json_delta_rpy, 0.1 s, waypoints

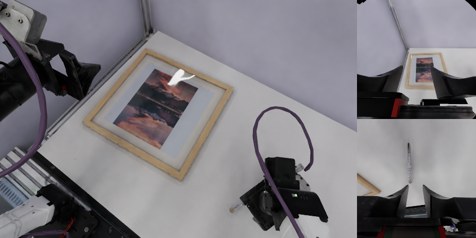R 310 -140 70, 21 -3 -98, -36 -93 -4, 44. L 282 339 410, 98 12 -16, 11 -99 -10, 88. Camera 137 -6 756, 37 26 -89, 57 -82 0

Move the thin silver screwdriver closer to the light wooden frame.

{"right": {"position": {"x": 3.7, "y": 13.4, "z": -3.4}, "rotation": {"roll": 1.6, "pitch": 0.6, "yaw": -0.5}}, "left": {"position": {"x": 0.0, "y": 0.0, "z": 0.1}}}
